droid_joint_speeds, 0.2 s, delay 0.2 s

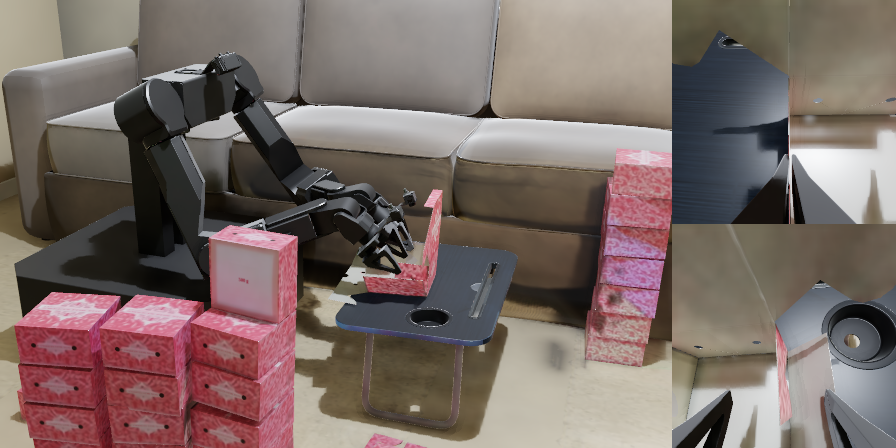R joints -27 2 26 -85 -15 -25 58, 564 -70 335, 73 16 -66, 7 -98 -16, 69. L joints 34 -8 -49 83 17 51 -60, 550 72 319, 72 6 -69, 8 -100 0, 2. Camera 992 -1665 1029, -32 88 -34, 94 34 0

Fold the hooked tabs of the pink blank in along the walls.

[-0.06, 0.09, 0.16, 0.01, -0.01, -0.10, 0.02, 0.60, 0.01, 0.01, -0.01, -0.02, 0.01, 0.00, 0.01, 1.00]
